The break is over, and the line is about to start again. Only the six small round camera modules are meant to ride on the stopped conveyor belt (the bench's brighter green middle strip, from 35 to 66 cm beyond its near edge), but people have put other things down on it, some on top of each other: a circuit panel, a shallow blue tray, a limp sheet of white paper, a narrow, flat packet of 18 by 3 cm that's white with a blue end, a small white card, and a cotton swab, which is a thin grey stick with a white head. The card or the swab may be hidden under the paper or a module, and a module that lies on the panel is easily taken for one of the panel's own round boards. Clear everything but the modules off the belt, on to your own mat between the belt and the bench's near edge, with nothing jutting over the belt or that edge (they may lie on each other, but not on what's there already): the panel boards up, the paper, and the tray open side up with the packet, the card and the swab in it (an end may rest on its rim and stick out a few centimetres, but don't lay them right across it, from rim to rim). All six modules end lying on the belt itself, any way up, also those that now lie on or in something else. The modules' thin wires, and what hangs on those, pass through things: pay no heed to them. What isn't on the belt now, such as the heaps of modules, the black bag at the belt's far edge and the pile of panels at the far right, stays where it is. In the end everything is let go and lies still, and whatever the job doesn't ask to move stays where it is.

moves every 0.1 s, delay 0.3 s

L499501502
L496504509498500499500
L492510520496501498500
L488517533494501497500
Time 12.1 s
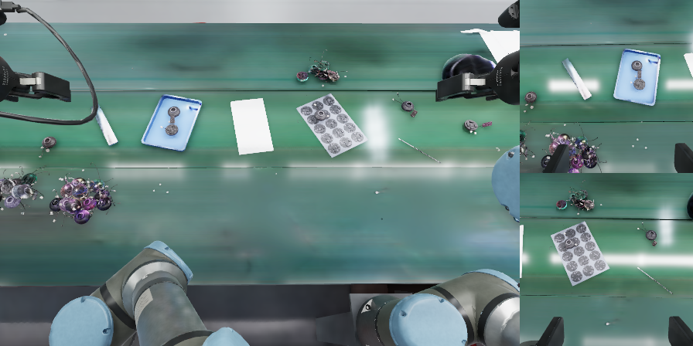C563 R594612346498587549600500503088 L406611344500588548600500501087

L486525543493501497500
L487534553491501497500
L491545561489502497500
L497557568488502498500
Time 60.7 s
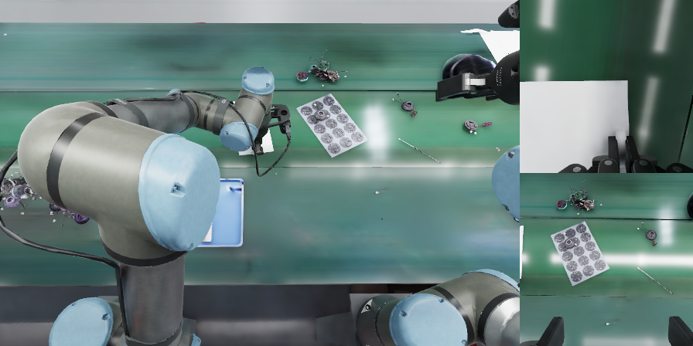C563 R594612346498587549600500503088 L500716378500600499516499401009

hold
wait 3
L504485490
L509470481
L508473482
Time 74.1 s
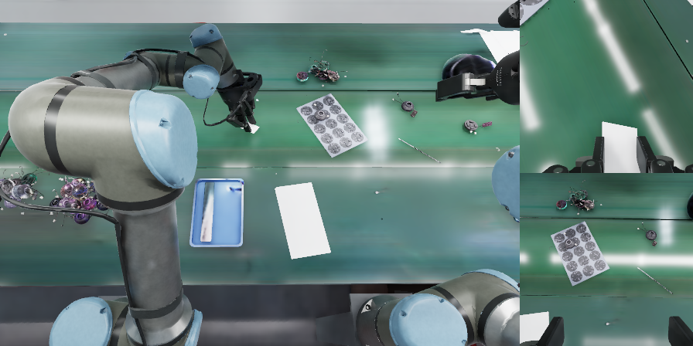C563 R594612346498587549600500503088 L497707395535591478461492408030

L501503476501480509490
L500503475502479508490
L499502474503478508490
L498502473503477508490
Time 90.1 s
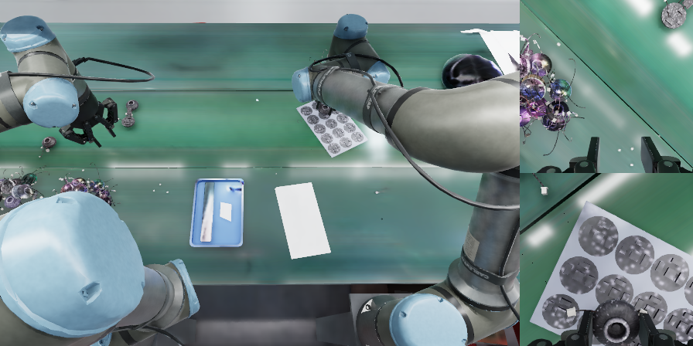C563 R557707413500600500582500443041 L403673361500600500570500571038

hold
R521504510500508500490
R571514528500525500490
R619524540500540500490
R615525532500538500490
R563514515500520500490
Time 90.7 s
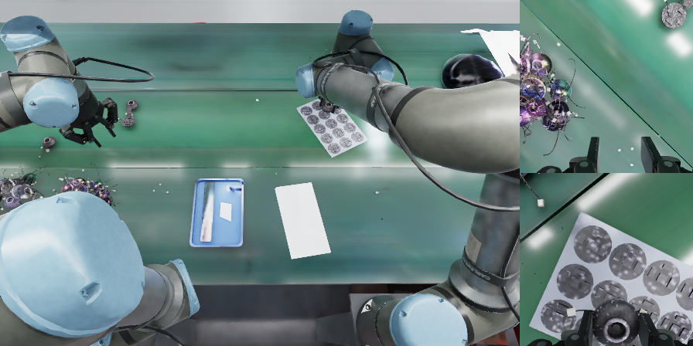C563 R563706416500600500579500438041 L403673361500600500570500571038

R518505504500506500490
hold
hold
hold
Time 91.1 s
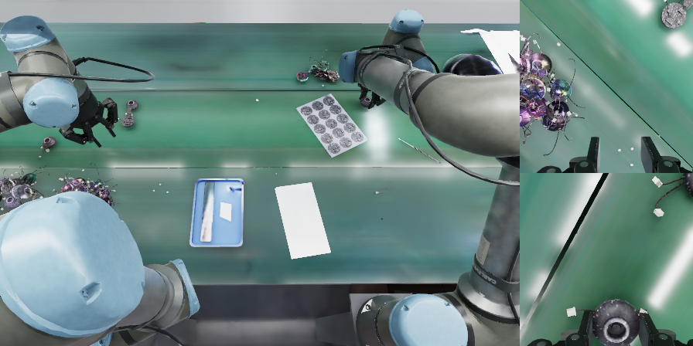C563 R595713426500600500551500414041 L403673361500600500570500571038

hold
R500502500
R500503500
R500503500
R500503499
R500503499
R500504499
R500504499
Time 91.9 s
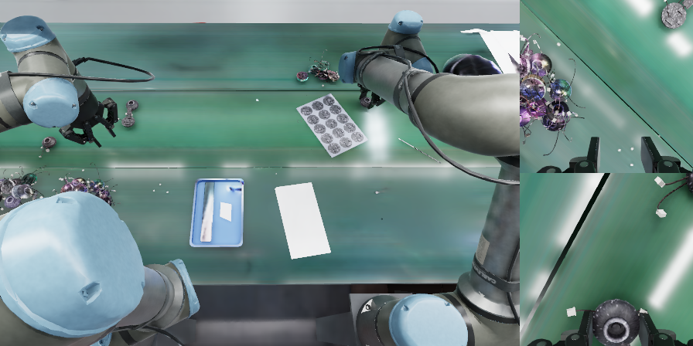C563 R595714426500600500551500414041 L403673361500600500570500571038

R500504499
R500504499
R500504499
R500504499
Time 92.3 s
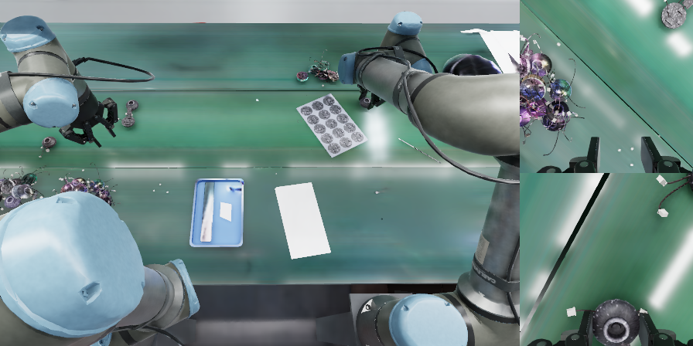C563 R595715426500600500551500414041 L403673361500600500570500571038

R500503499
R500503499
R500502498
R500501499
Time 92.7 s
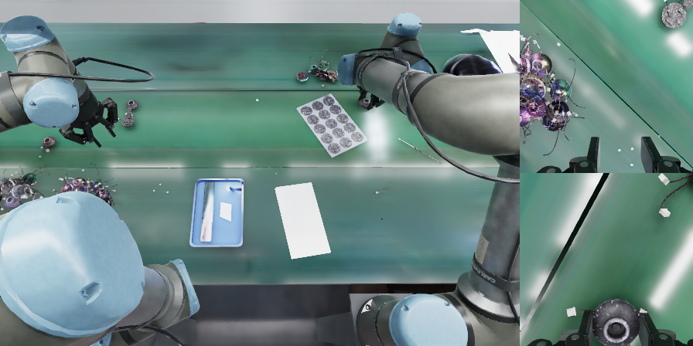C563 R595715426500600500551500414041 L403673361500600500570500571038

hold
hold
hold
R500500499500500500515
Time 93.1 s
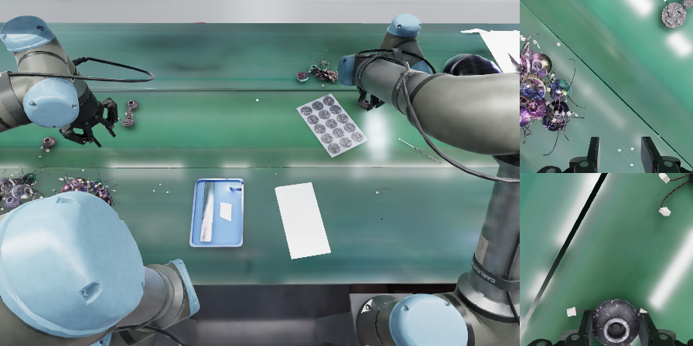C563 R595716426500600500551500414041 L403673361500600500570500571038

R500500499500500500515
R500500500500500500515
R500499500500500500506
R500490500
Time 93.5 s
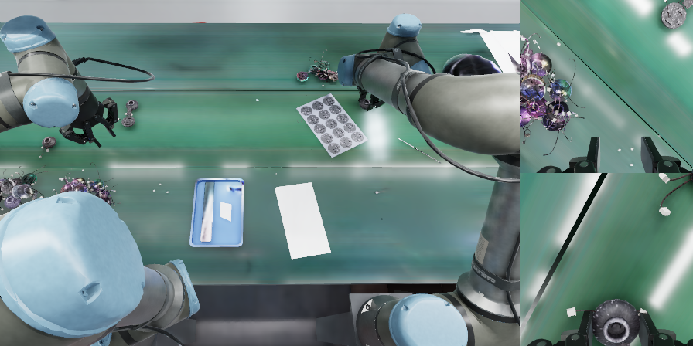C563 R595716426500600500551500414046 L403673361500600500570500571038

R500482500
R495474498
R489474494
R490483495
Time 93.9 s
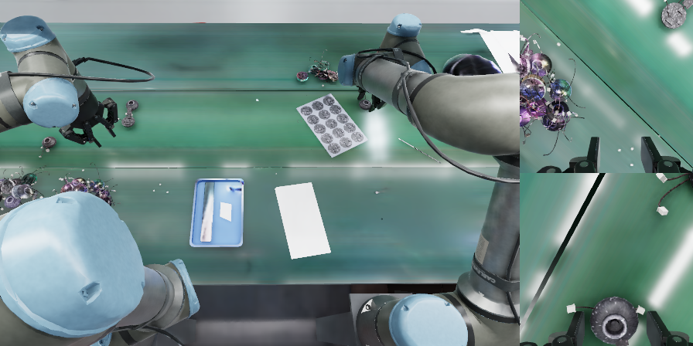C563 R595715425500600500551500414056 L403673361500600500570500571038

R496494497
hold
hold
R475505501498501500500
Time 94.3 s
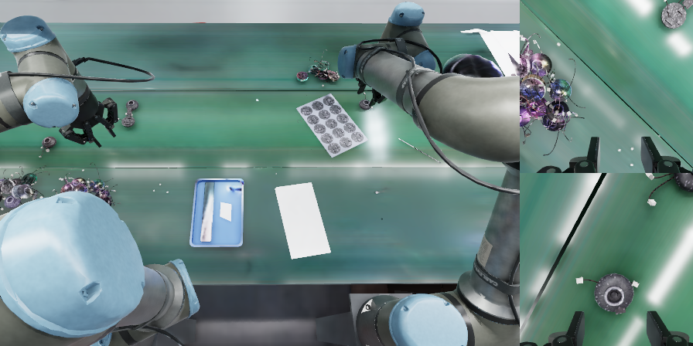C563 R592707424500600500551500414056 L403673361500600500570500571038

R418513499494503498500
R366520493491504496500
R400515493494503496500
R434511491496502497500
R476504496
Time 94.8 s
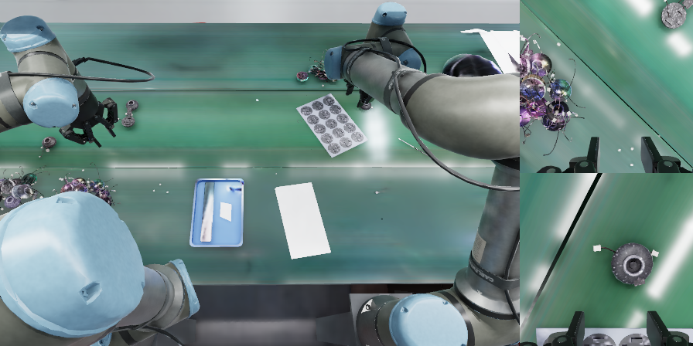C563 R575709424502600496549496413056 L403673361500600500570500571038

R480503496
R500501500
hold
hold
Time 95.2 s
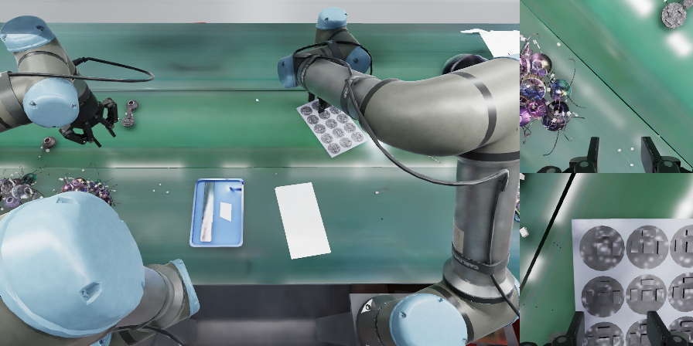C563 R551713421505599491546489412056 L403673361500600500570500571038

R500502500500500500524
R500503500500500500524
R500503500500500500523
R500503500500500500509
R500503500
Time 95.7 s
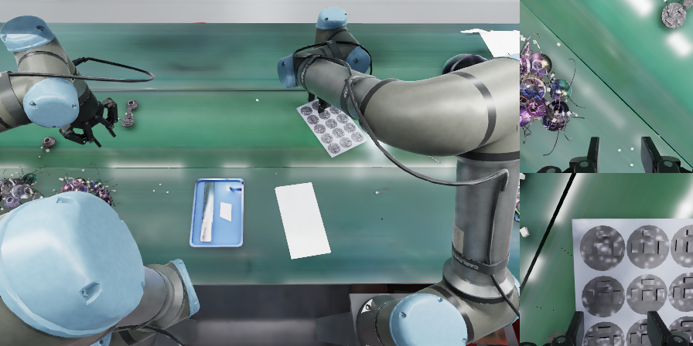C563 R551713421505599491546489412064 L403673361500600500570500571038

R500504499
R500504499
R500504499
R500503500
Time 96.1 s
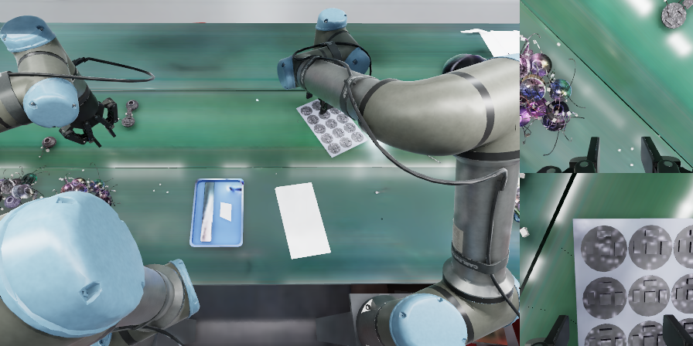C563 R551714421505599491546490412080 L403673361500600500570500571038

R500503500
R500503500
R500503500
R500503500
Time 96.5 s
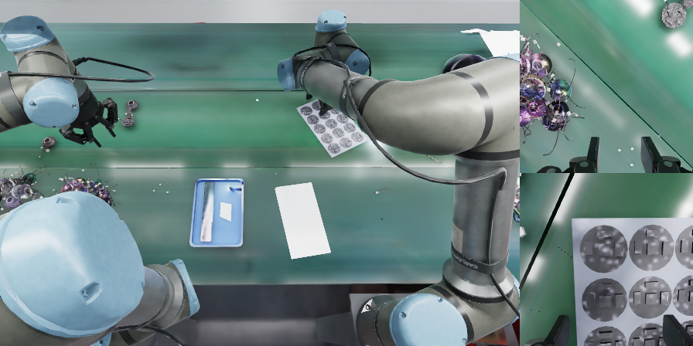C563 R551715421505599491546490412080 L403673361500600500570500571038

R500503499
R500503499
R500503499
R500503500
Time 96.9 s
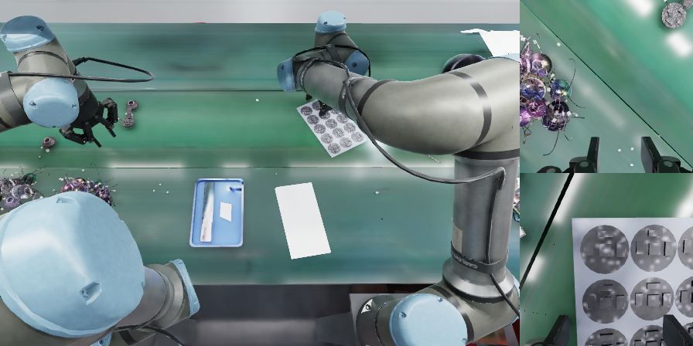C563 R551716421505599491546490412080 L403673361500600500570500571038

R500503500
R500503500
R500502500
R500502500
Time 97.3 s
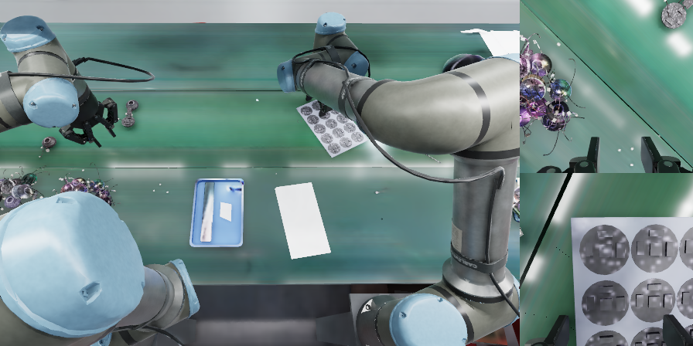C563 R551717421505599491546490412080 L403673361500600500570500571038

R500502499
R500502499
R500502499
R500502500
R500502500
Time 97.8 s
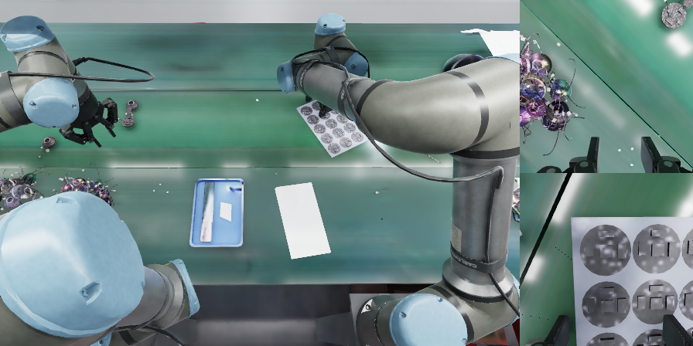C563 R551718421505599491546490412080 L403673361500600500570500571038

R500502500
hold
R500502500
R500502499
R500500500
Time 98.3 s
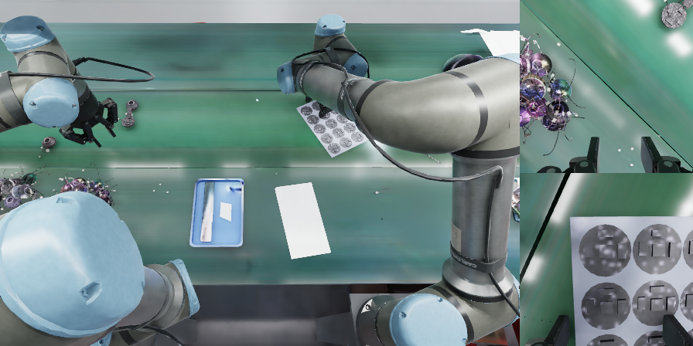C563 R551718421505599491546490412080 L403673361500600500570500571038

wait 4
R502499498
R503498495
R507498490
R509498488
R510498487
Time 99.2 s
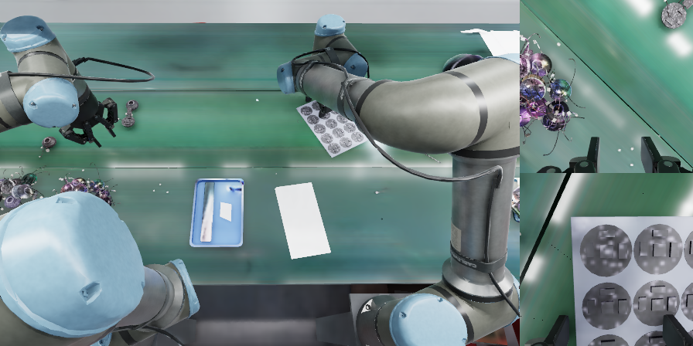C563 R551718421505599491546490412080 L403673361500600500570500571038

R510498487
R510498486
R510498487
R509498487
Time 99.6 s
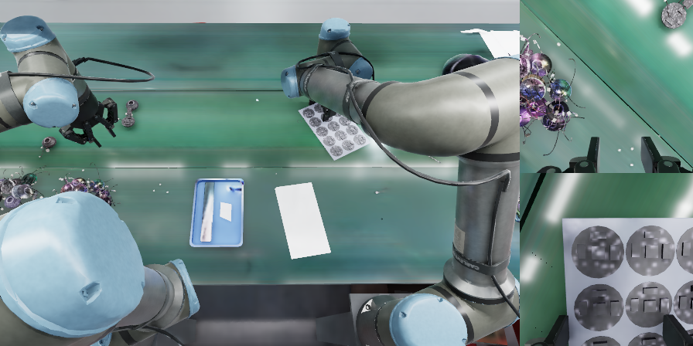C563 R554718417505599490546489412080 L403673361500600500570500571038

R508498489
R508498489
R509498489
R510498487
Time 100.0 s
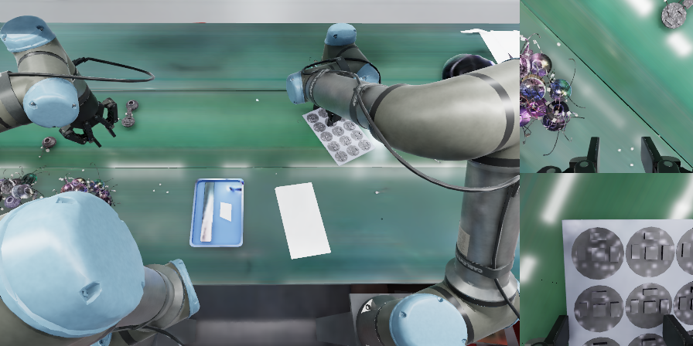C563 R557718412505599490546489412080 L403673361500600500570500571038

R510498487
R510498487
R510498487
R510498487
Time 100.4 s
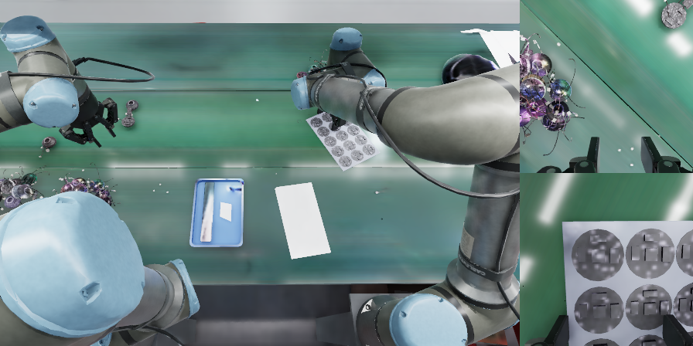C563 R561718407505599490546489412080 L403673361500600500570500571038

R508498489
R508498489
R509498489
R510498487
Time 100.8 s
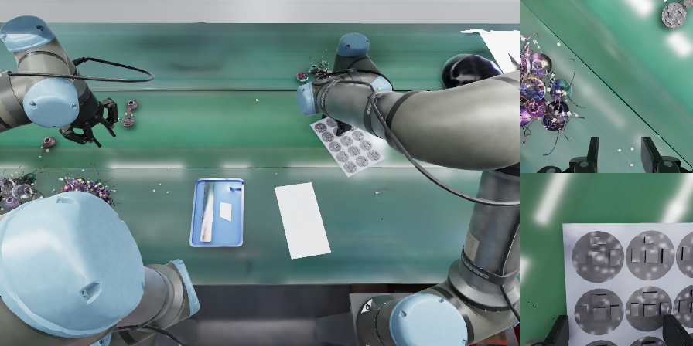C563 R564718403505599490546489412080 L403673361500600500570500571038

R510498487
R510498487
R510498487
R510499487
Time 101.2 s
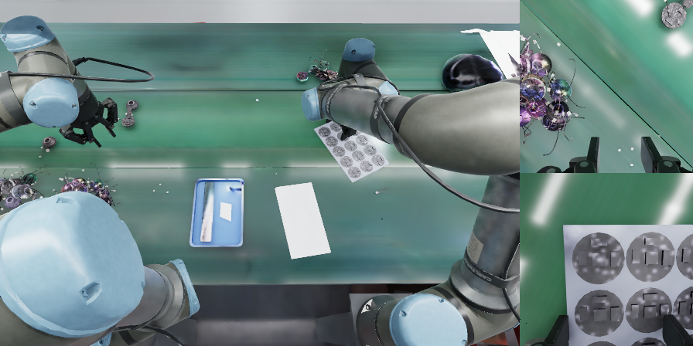C563 R567718398505599490546489412080 L403673361500600500570500571038

R508498489
R508498490
R509498489
R510499487
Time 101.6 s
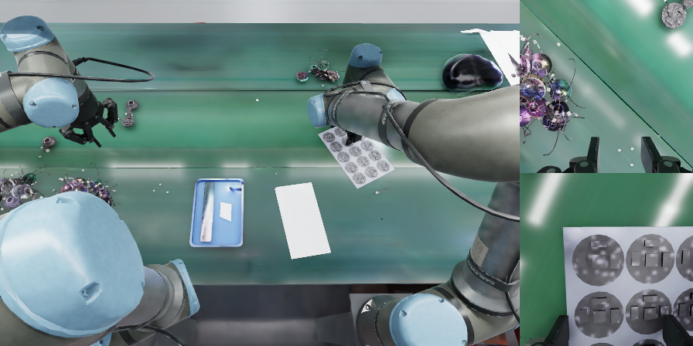C563 R571718393505599490546489412080 L403673361500600500570500571038

R510498487
R509498487
R510498487
R510499487
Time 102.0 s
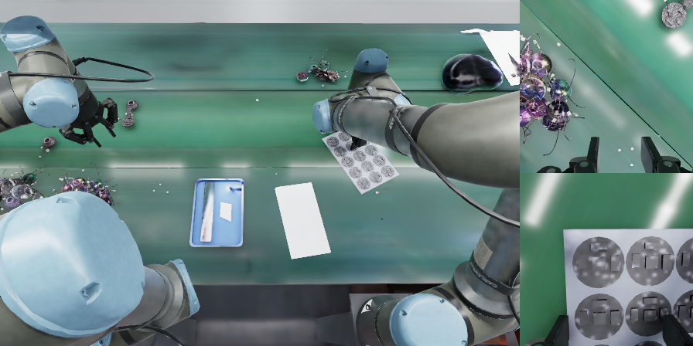C563 R574718389505599490546489412080 L403673361500600500570500571038

R509498489
R508498489
R509498488
R510499487
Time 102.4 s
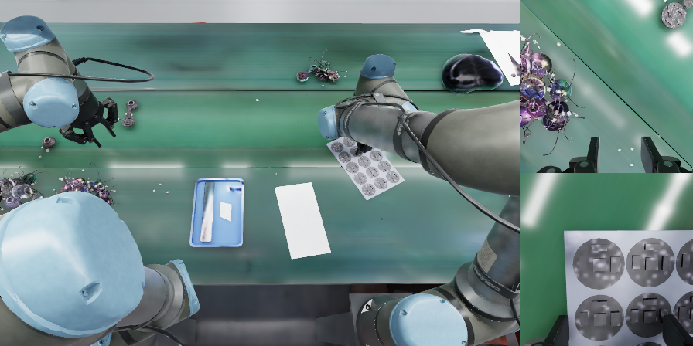C563 R577718384505599490546489412080 L403673361500600500570500571038

R510499487
R509498487
R510498487
R510498487
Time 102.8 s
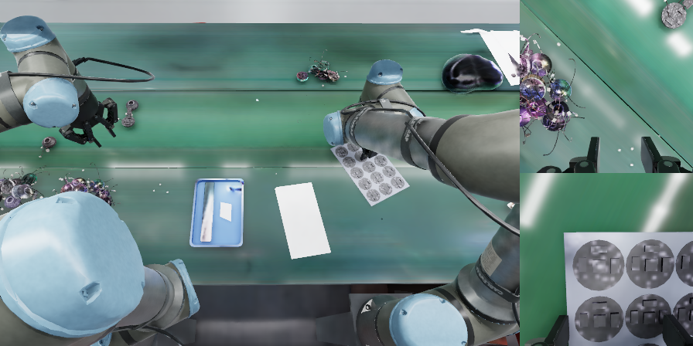C563 R580718380505599490546489412080 L403673361500600500570500571038

R509499490
R508499489
R508499489
R510498486
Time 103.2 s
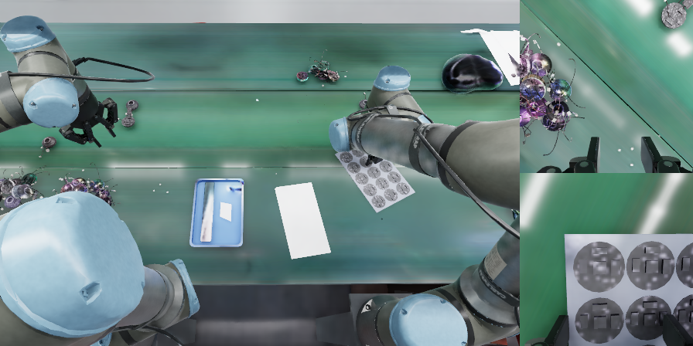C563 R584718375505599490546489412080 L403673361500600500570500571038

R510498487
R510498487
R509499487
R510499487
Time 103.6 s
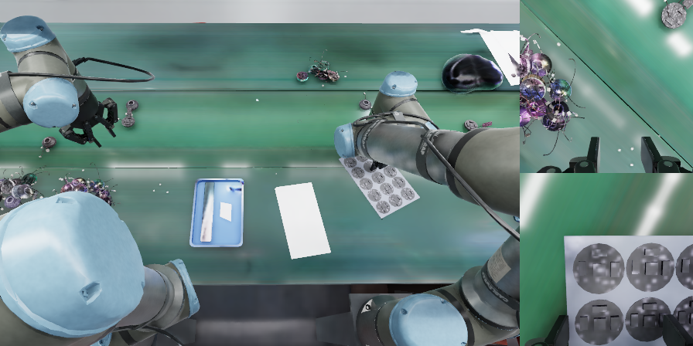C563 R587718370505599490546489412080 L403673361500600500570500571038

R509499489
R509499489
R508498489
R509499487
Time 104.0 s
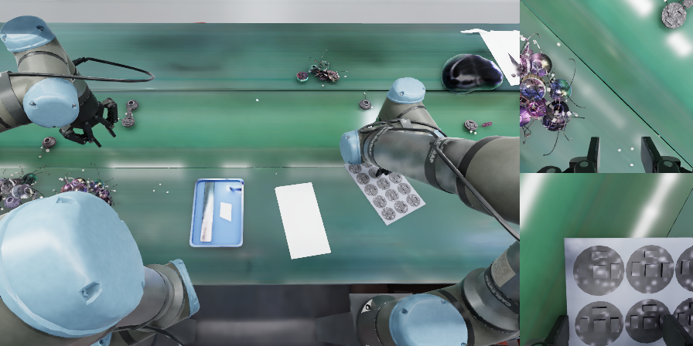C563 R590718366505599490546489412080 L403673361500600500570500571038

R510498487
R510499487
R510498487
R510499487
